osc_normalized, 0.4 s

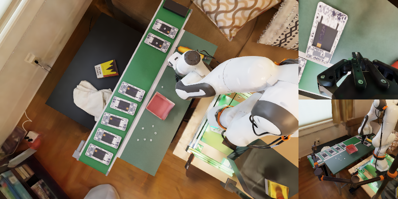R 358 -86 350, 2 0 -100, -49 87 -1, 9. Camera 374 217 1407, 5 -8 -100, -85 -52 0

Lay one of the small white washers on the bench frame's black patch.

[0.070, -0.298, -0.037, 0.000, -0.001, -0.286, 1.00]
